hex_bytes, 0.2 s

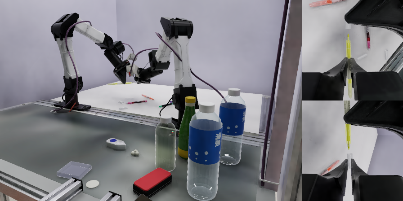R -78 221 1260, -75 41 52, -13 -86 50, 9. L -152 217 1254, 63 77 -10, 27 -34 -90, 9. Camera 325, 0 26 97, 100 0 0

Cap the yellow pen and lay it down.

81B800815800800800FFF800800800800800800FFF
